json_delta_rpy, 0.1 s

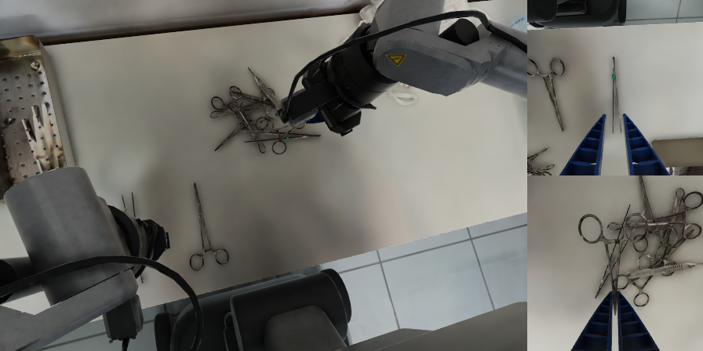R 374 -83 64, -4 15 -99, 95 30 0, 5. L 222 261 78, 0 -2 -100, 3 100 -2, 21. Camera 191 172 703, 14 -22 -97, -23 -96 18

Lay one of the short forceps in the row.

{"right": {"position": {"x": -15.5, "y": -6.5, "z": 1.7}, "rotation": {"roll": -0.7, "pitch": -0.7, "yaw": 8.7}, "grip": 0.00}, "left": {"grip": 0.22}}
